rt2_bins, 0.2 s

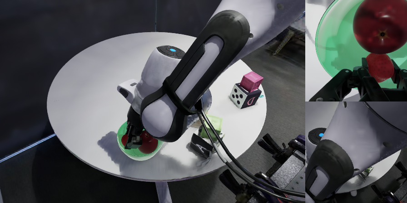R 541 313 61, 17 30 -94, -87 49 0, 39. Camera 202 473 613, 56 -43 -71, -60 -80 1

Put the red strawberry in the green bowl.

0 128 128 128 128 128 128 254
